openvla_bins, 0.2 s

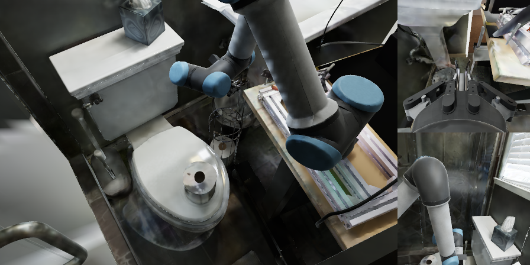R 134 -182 1115, 68 1 73, 50 72 -48, 24. Camera 1162, 0 -55 -84

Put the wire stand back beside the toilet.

128 132 133 128 128 128 0
